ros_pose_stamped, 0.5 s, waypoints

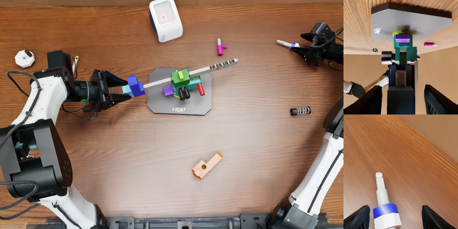R 576 -404 37, 62 64 -46, 77 -60 20, 51. L 380 170 122, 20 -86 -48, 98 22 1, 42. Camera 49 44 896, 31 -1 -95, -2 -100 0
right_pose: {position: {x: 0.5757, y: -0.4035, z: 0.0372}, orientation: {x: -0.743, y: -0.422, z: -0.499, w: 0.147}}
right_gripper: {position: 0.0511}
left_pose: {position: {x: 0.3796, y: 0.1703, z: 0.1218}, orientation: {x: 0.538, y: 0.670, z: -0.317, w: 0.401}}
left_gripper: {position: 0.0421}

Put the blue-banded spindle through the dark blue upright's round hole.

right_pose: {position: {x: 0.5727, y: -0.3995, z: 0.0141}, orientation: {x: -0.754, y: -0.414, z: -0.483, w: 0.164}}
right_gripper: {position: 0.0519}
left_gripper: {position: 0.0420}
